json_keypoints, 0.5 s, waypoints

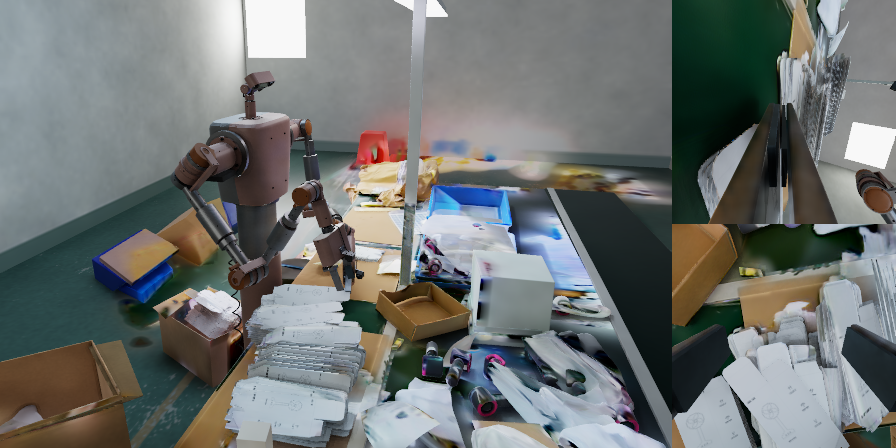R 505 -386 230, 34 -2 -94, -7 -100 -1, 78. L 428 -128 60, 27 -88 -39, 12 -37 92, 2. Camera 944 -1676 907, -32 88 -34, 94 34 0
{"right": {"points": [464.0, -384.2, 343.3, 508.1, -337.6, 230.7, 501.2, -435.3, 230.1]}, "left": {"points": [395.5, -22.7, 107.3, 429.7, -132.2, 70.4, 427.2, -124.2, 50.5]}}

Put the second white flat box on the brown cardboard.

{"right": {"points": [464.1, -384.3, 343.4, 508.1, -337.7, 230.8, 501.2, -435.4, 230.2]}, "left": {"points": [395.4, -22.1, 113.2, 429.5, -131.2, 75.2, 427.2, -123.7, 56.8]}}
